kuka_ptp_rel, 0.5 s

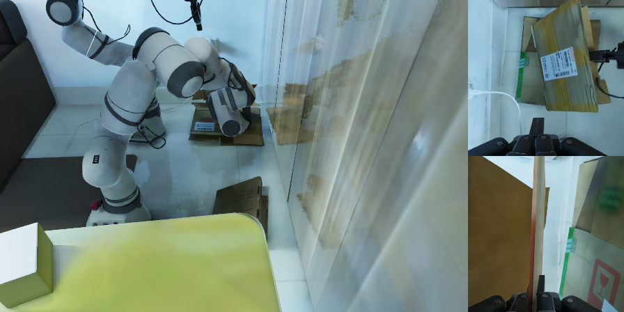R joints 5 31 39 -125 113 140 -75, 378 269 154, 0 94 -33, 6 -33 -94, 3. L joints 6 -55 7 -136 5 89 10, 268 364 488, 14 0 -99, 0 -100 0, 1. Camera 340 -1027 985, 4 75 -66, 100 -5 0

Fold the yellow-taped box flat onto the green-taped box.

R: PTP_REL {A1 1.88, A2 -0.69, A3 -2.00, A4 0.09, A5 0.21, A6 -0.91, A7 0.78}
R: GRIP(0.5)
L: GRIP(0.2)
